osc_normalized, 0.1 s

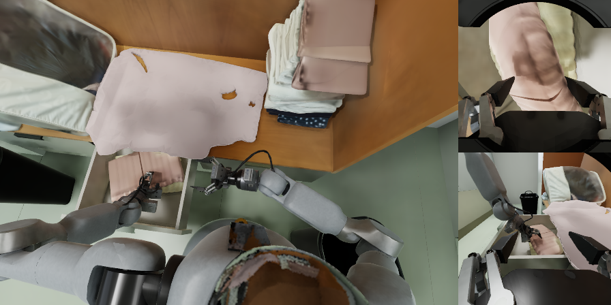R 284 208 421, 4 97 -23, 100 -4 0, 98. L 278 453 145, 55 7 -83, -83 11 -54, 98. Camera 111 51 1280, 30 4 -95, 13 -99 0

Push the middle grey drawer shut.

[0.000, 0.000, 0.000, 0.000, 0.000, 0.000, -1.00, -0.024, -0.003, 0.034, 0.000, 0.000, 0.000, -0.99]
